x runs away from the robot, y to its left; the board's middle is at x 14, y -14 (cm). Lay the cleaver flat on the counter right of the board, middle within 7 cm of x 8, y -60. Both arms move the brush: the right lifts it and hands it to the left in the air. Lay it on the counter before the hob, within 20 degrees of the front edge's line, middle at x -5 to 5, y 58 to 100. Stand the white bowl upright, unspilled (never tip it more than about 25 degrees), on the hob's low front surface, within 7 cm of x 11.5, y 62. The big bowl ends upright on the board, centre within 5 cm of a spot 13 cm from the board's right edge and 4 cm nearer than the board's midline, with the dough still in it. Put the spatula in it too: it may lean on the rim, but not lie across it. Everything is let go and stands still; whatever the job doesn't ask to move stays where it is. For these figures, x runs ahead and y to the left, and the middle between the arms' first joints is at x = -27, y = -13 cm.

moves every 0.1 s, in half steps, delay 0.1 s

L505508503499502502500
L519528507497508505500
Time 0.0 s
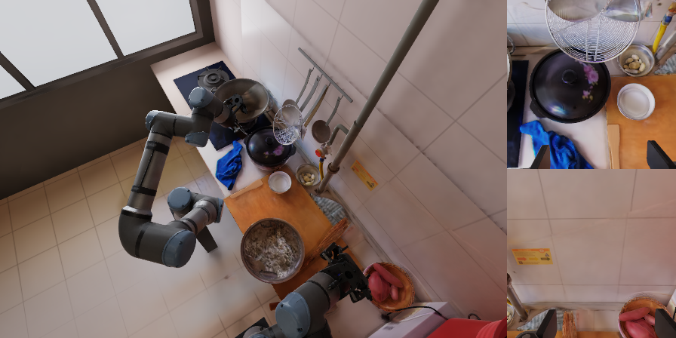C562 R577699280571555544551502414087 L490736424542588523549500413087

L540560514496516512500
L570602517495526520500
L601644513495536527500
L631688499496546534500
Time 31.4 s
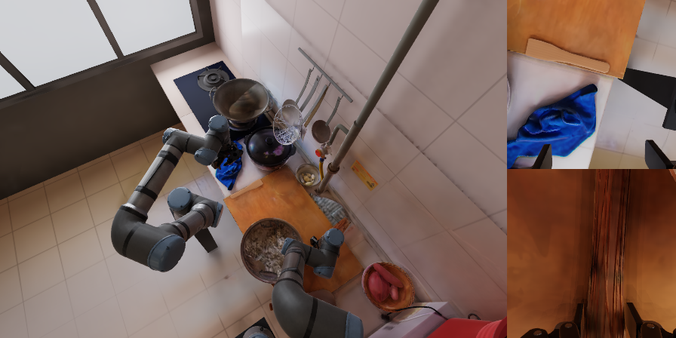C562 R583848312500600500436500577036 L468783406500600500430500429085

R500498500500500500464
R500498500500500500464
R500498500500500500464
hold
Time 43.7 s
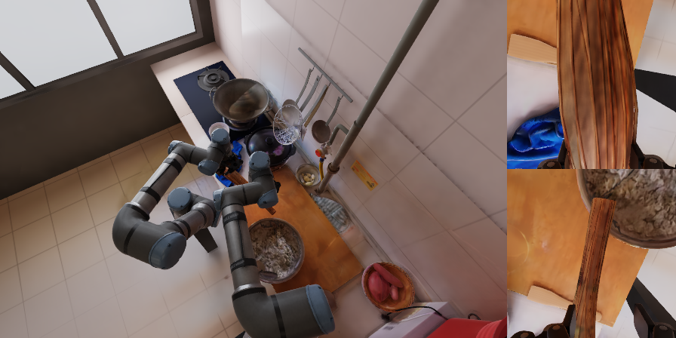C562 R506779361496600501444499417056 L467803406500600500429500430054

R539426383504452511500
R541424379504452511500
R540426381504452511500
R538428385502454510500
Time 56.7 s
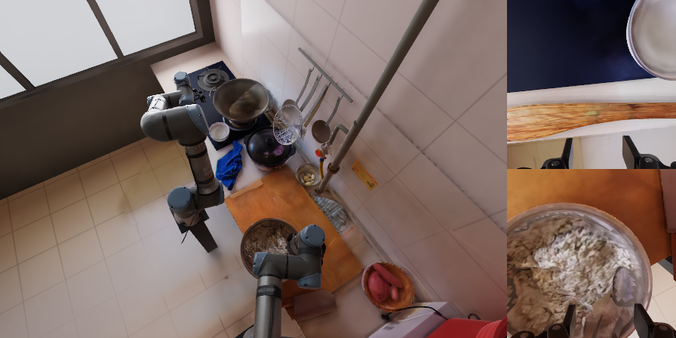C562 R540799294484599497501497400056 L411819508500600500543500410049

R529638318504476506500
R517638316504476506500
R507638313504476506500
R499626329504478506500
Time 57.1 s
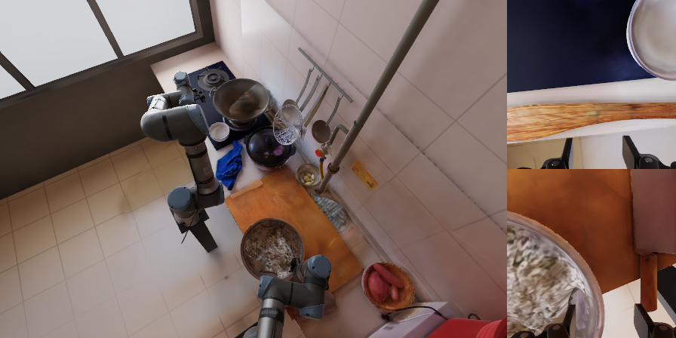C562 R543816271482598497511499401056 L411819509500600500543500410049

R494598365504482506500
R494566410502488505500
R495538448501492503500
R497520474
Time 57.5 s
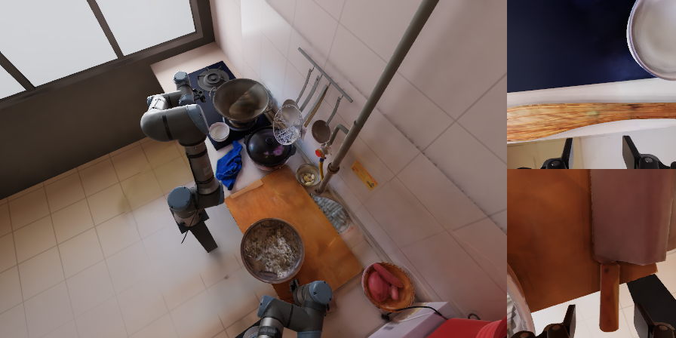C562 R543826257480598496518500402056 L411819509500600500543500410049

R497508487
R498504495
hold
hold
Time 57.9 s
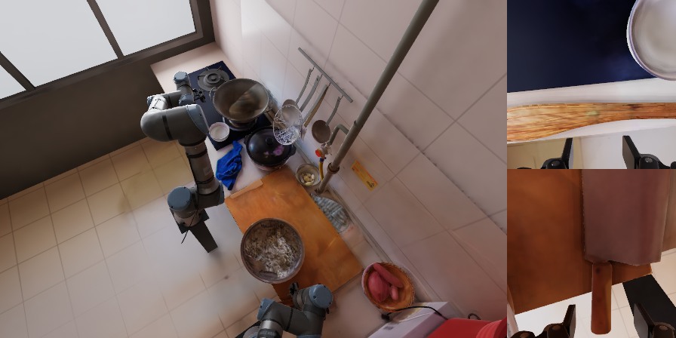C562 R543828255480598496519500402056 L411819509500600500543500410049

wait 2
R500512500
R500524500
R500534500500502500500
R500542500
R498544499
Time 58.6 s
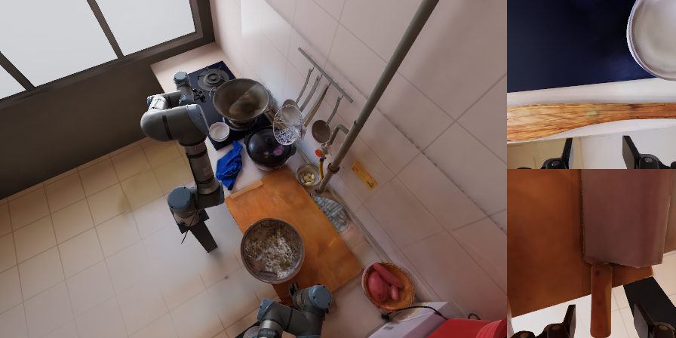C562 R543831255480598496519500402056 L411819509500600500543500410049

R498544499
R498542499
R498538499500502500500
R498532499
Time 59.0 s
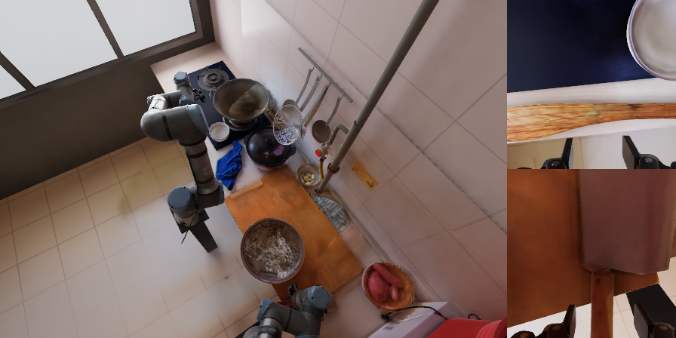C562 R543836255480598496518500402056 L411819509500600500543500410049

R497528501
R496526500
R496524500
R496524500
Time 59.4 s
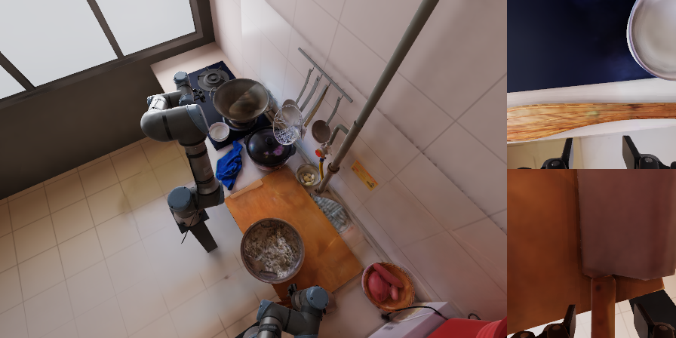C562 R542839255480598497518500402056 L411819509500600500543500410049

R496522500
R496520500
R496518500
R496516498
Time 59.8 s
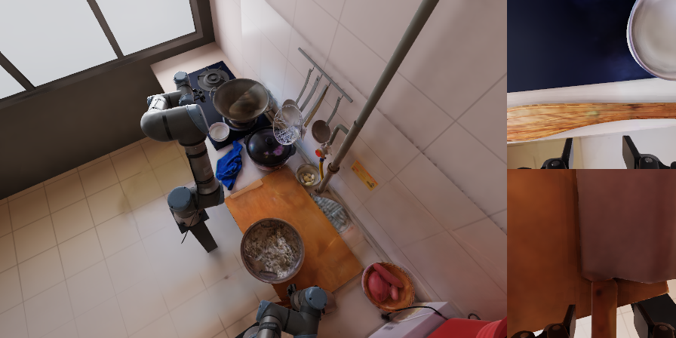C562 R542842255480598497518500402056 L411819509500600500543500410049

R496514498
R496514498
R496512498
R497510501
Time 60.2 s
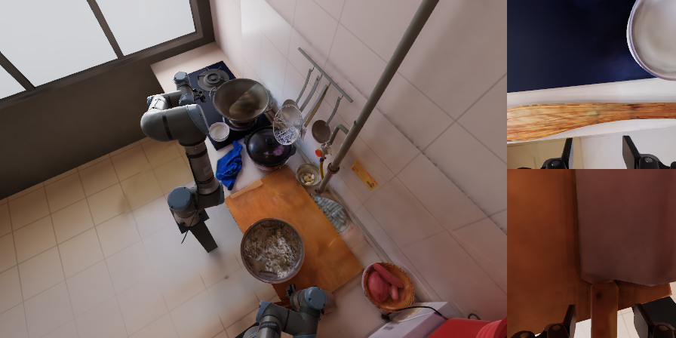C562 R541844254480598497518500402056 L411819509500600500543500410049

R497510501
R497510501
R497510501
R498508499
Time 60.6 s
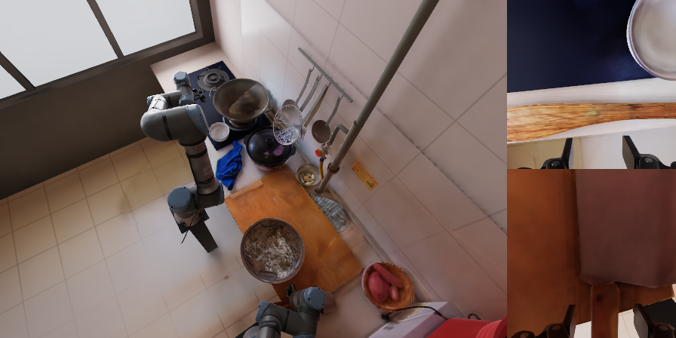C562 R541845254480598497518500402056 L411819509500600500543500410049

R498508499
R498508499
R498508499
R497508501
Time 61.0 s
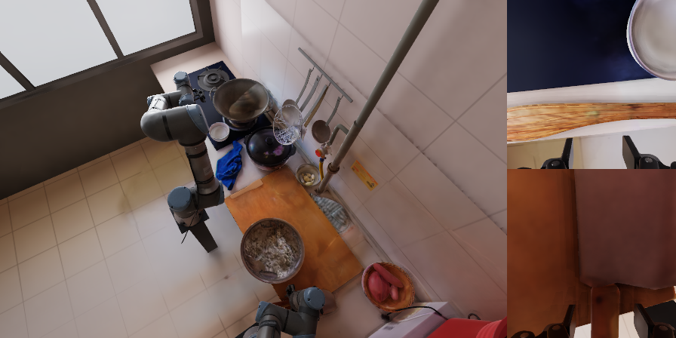C562 R541846254480598497518500402056 L411819509500600500543500410049

R497508501
R497508501
R498506499
R498504499
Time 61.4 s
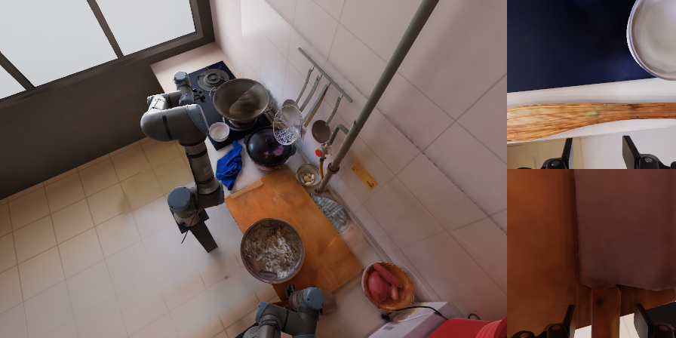C562 R541847254480598497518500402056 L411819509500600500543500410049

hold
hold
hold
R500500500499502502460
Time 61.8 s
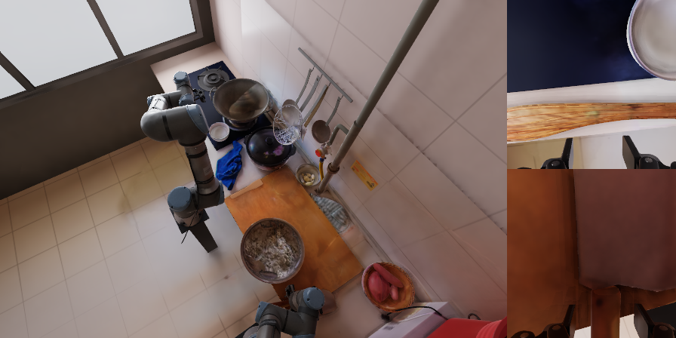C562 R541847254480598497518500402056 L411819509500600500543500410049

R500500500499502502460
R500500500500502500460
hold
R500500500500500500460
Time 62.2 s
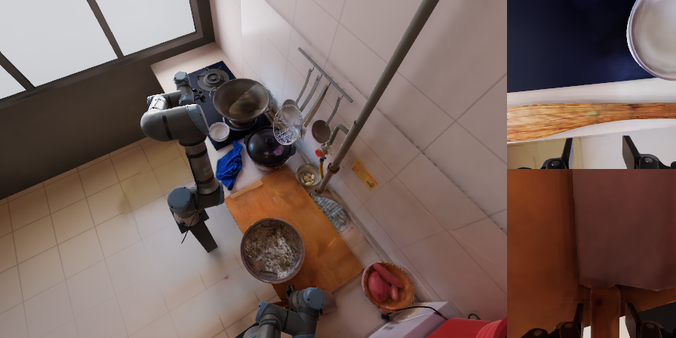C562 R541847254479598497517500401028 L411819509500600500543500410049

R500500500500500500472
R500500500500498500472
R500500500500498500472
hold
hold
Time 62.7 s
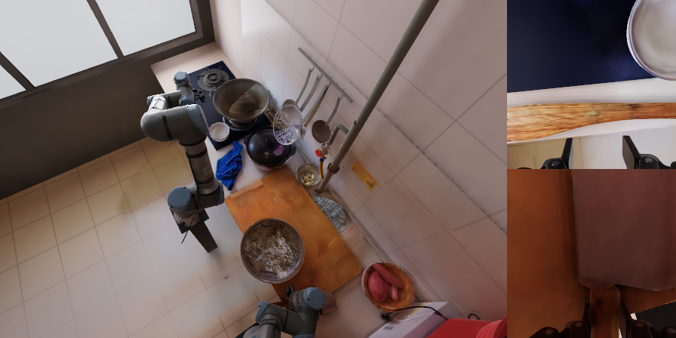C562 R541847254479598496517500402028 L411819509500600500543500410049

hold
hold
R502478501
R503458499
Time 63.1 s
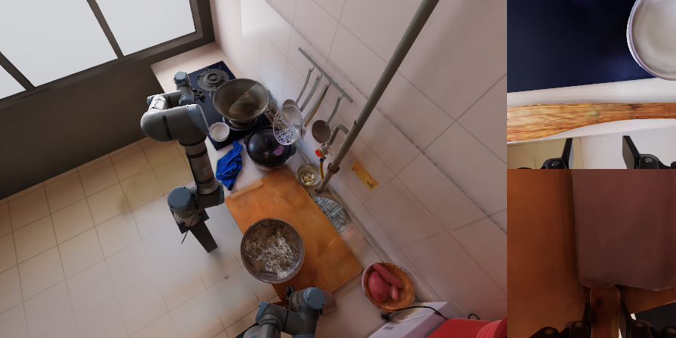C562 R541847254479598496518500402028 L411819509500600500543500410049

R521428486500490500490
R539406471500482500490
R566400450500468500490
R585400433500458500490
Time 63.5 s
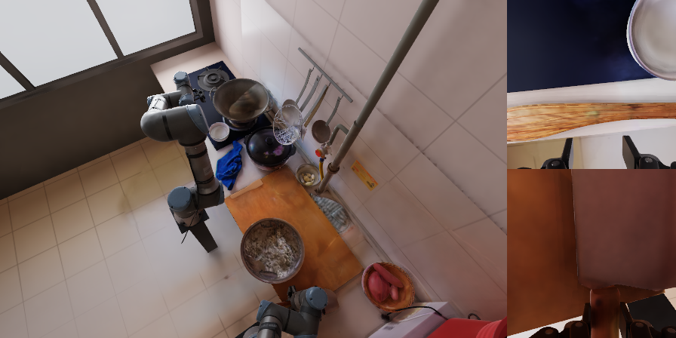C562 R544838252480598495523500403028 L411819509500600500543500410049

R587410430500456500490
R583422432500458500490
R561444450500470500490
R540464466502480501490
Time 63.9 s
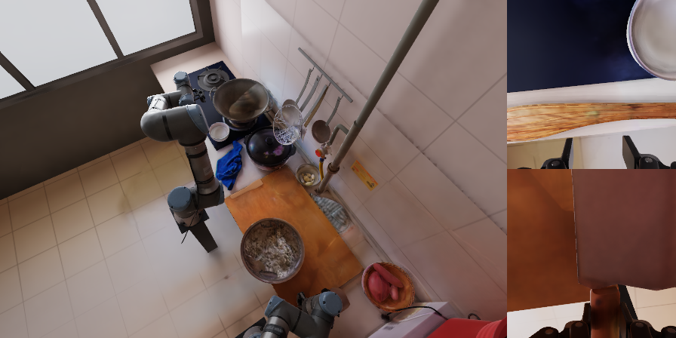C562 R554828244481598491540500408028 L411819509500600500543500410049

R522480482502490501490
R512490490
R506496496
R504498497
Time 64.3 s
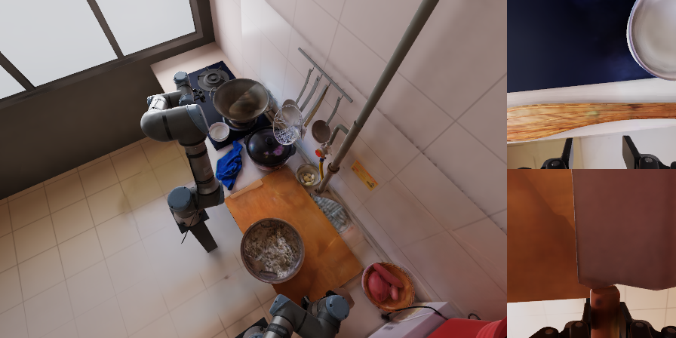C562 R556826242481598491544500410028 L411819509500600500543500410049

hold
hold
hold
hold
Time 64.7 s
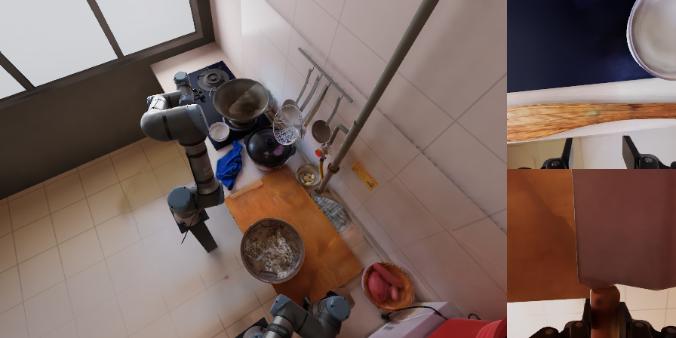C562 R557826242481598491544501410028 L411819509500600500543500410049

hold
R511508496
R539526481498496499490
R575550457501492498490
R605572430501488498490
R615582410500488500490
R600576414500490500490
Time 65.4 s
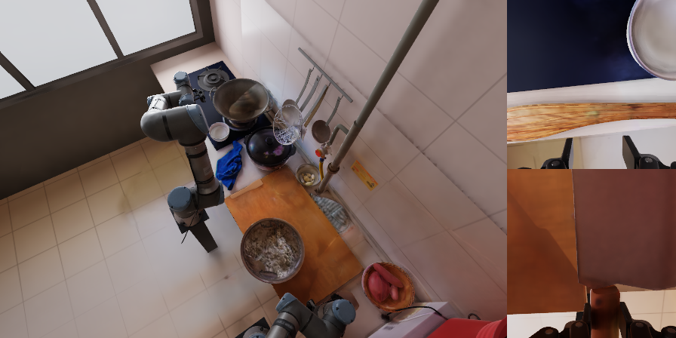C562 R566832237482598491547500412028 L411819509500600500543500410049

R570556432500492500490
R542536456
R522520475
R511510488
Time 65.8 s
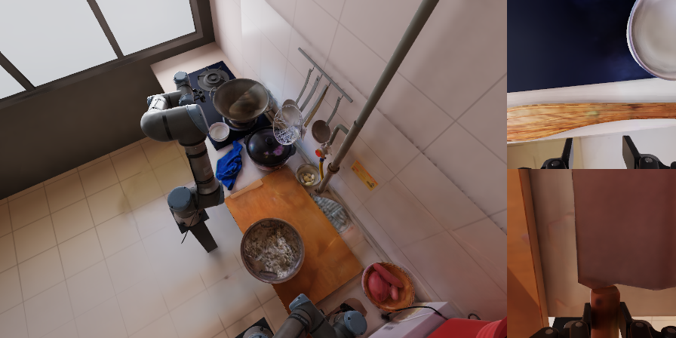C562 R574838229482598490549500413028 L411819509500600500543500410049

R505504494
hold
hold
hold
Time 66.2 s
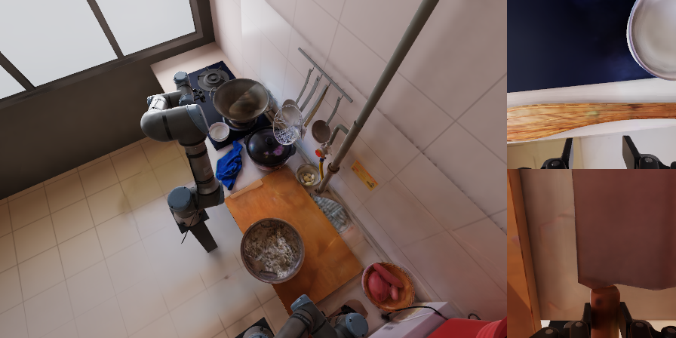C562 R575839228482598490550500413028 L411819509500600500543500410049

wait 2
R498510504
R499522502
R499534502
R498544499
R498548499
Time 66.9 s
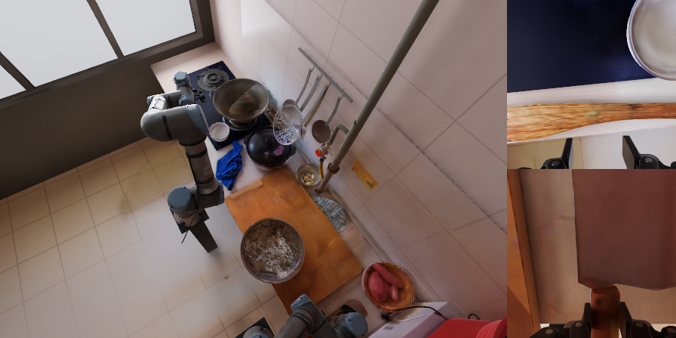C562 R575841228482598490550500413028 L411819509500600500543500410049

R498550499
R498552499
R496550498
R496544498
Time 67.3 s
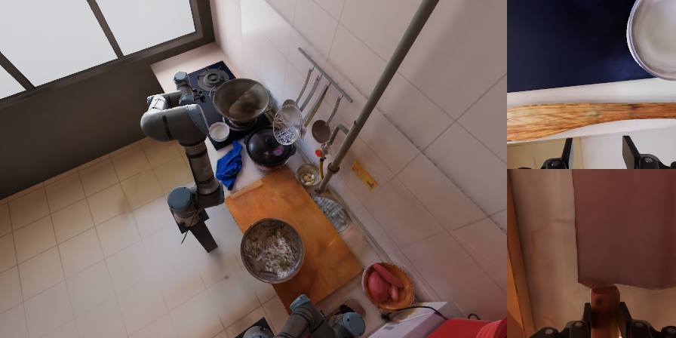C562 R575847228482598490550500413028 L411819509500600500543500410049

R496538498
R498530499
R498522499
R498516499499500502522
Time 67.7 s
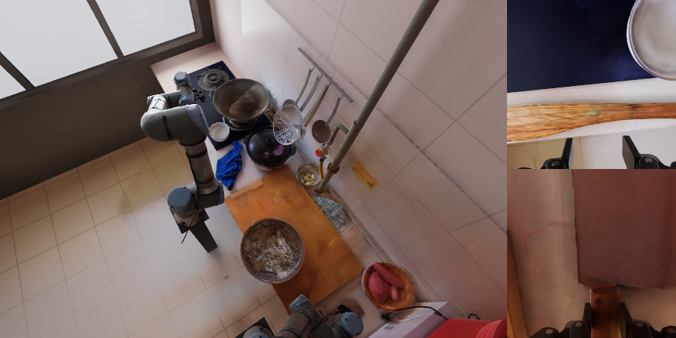C562 R575851228482598490550500413028 L411819509500600500543500410049

R496510498499500502522
R496506498499500502522
R496504498500500500522
R498502499500500500515
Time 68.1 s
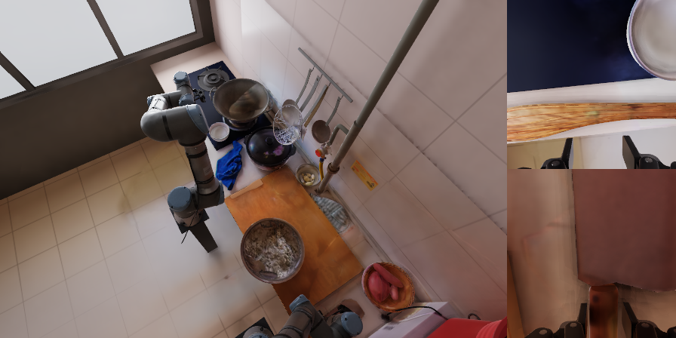C562 R575852228482598490550500413049 L411819509500600500543500410049

hold
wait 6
R504478502
R509456505
R500426527504492500500
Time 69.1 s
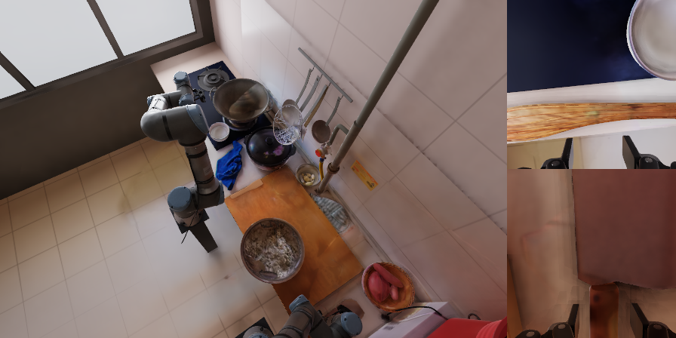C562 R575851228482598490550500413050 L411819509500600500543500410049

R492402547511486501500
R470394577519474503500
R453394597525464504500
R447406601526462502500
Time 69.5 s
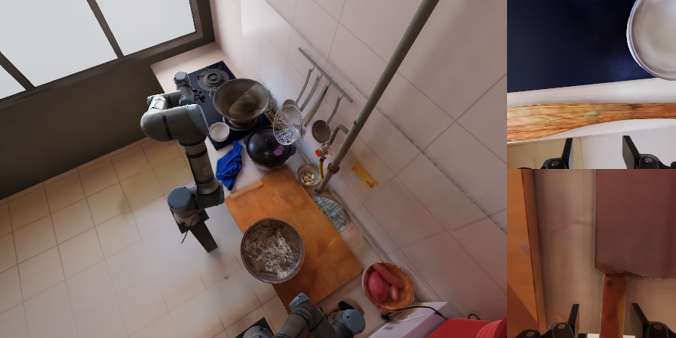C562 R573840235482598494556505417050 L411819509500600500543500410049

R445418595526464502500
R458442570520474501500
R472462546513482500500
R485478526506490501500
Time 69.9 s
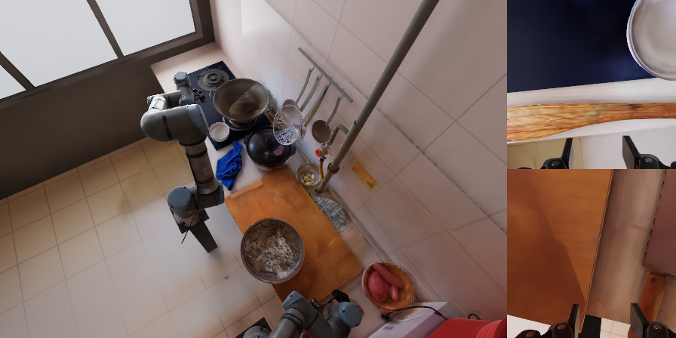C562 R567832245481598501566513426050 L411819509500600500543500410049

R494488512503494499500
R499494506
R500496504
hold
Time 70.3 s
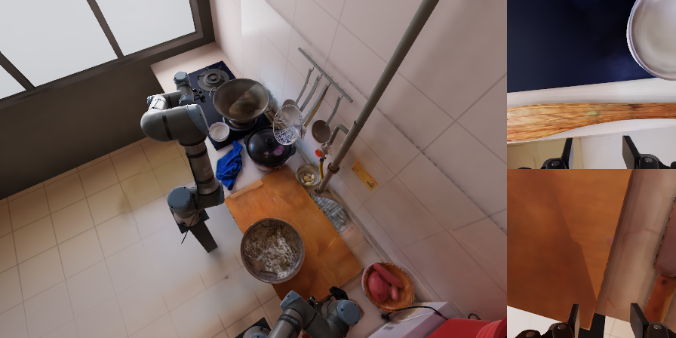C562 R566830247481598501568514428050 L411819509500600500543500410049

hold
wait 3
R503496526504496502500
R501484595511486501500
R490468683520472501500
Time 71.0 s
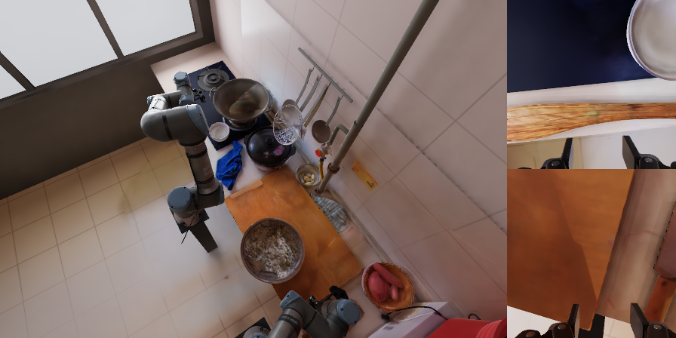C562 R566830248482598502569514429050 L411819509500600500543500410049

R468454762528460503500
R469460726523466503500
R445460737525464504500
R443468693521470504500
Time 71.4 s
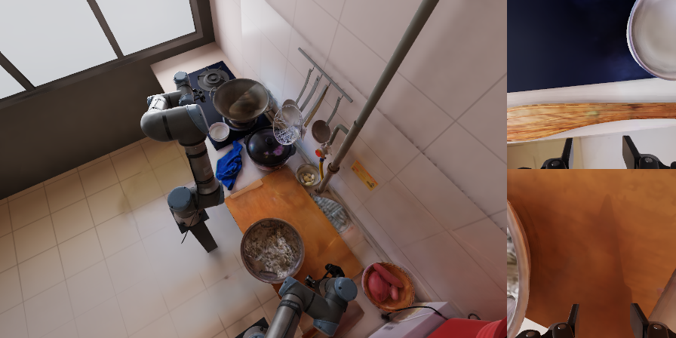C562 R564825276480598509578521441050 L411819509500600500543500410049

R453476642516478504500
R467486591510486503500
R479492550505492503500
R490496524
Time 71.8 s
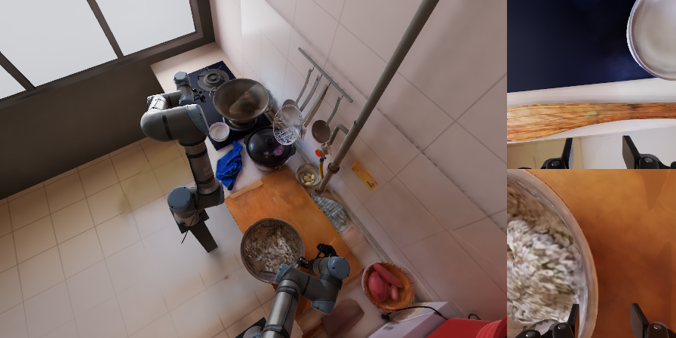C562 R559822292478597513583526450050 L411819509500600500543500410049

R495498511
R497500505
hold
hold
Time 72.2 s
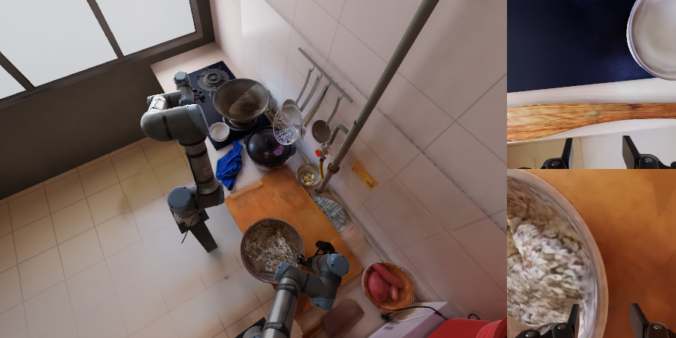C562 R558822293477596513583526451050 L411819509500600500543500410049

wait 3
R496508500
R490516502
R485524504
R485524504
